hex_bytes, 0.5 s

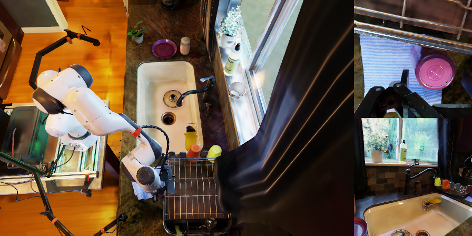R -89 1189 203, 4 100 2, 20 2 -98, 75. Camera 1284, 1 89 46, 100 -2 0

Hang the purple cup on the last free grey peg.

7E87FE8A98007FB80B2C9
